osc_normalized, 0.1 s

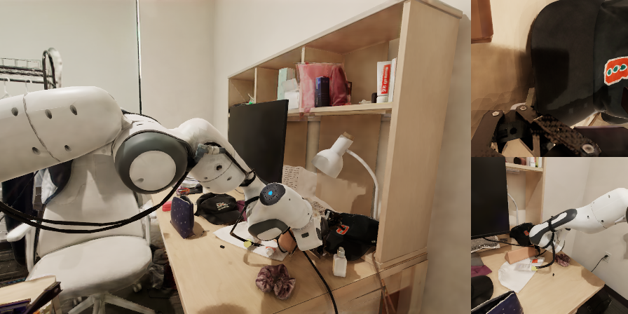R 899 -91 43, 81 -7 -59, 58 -7 81, 87. Camera 225 -489 418, 55 82 -14, 83 -56 2

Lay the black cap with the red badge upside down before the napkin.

[0.005, 0.001, 0.035, 0.005, -0.026, 0.003, -1.00]
